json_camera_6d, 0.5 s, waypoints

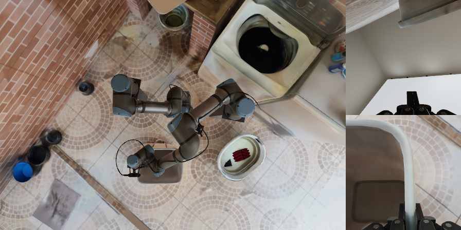R -286 418 1602, -8 41 91, -100 -2 -8, 14. L 275 199 1940, 40 89 -23, 81 -46 -36, 0. Camera 2199, 0 -3 -100
{"right": {"position": [-0.286, 0.418, 1.602], "rotation": [0.013, 0.913, -0.407, -0.997, -0.019, -0.075], "gripper": 0.014}, "left": {"position": [0.275, 0.199, 1.940], "rotation": [0.423, 0.045, 0.905, 0.811, -0.463, -0.356], "gripper": 0.000}}

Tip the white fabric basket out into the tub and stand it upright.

{"right": {"position": [-0.338, 0.417, 1.637], "rotation": [-0.014, 0.915, -0.403, -1.000, -0.017, -0.004], "gripper": 0.000}, "left": {"position": [0.271, 0.197, 1.944], "rotation": [0.415, 0.048, 0.909, 0.810, -0.475, -0.345], "gripper": 0.000}}
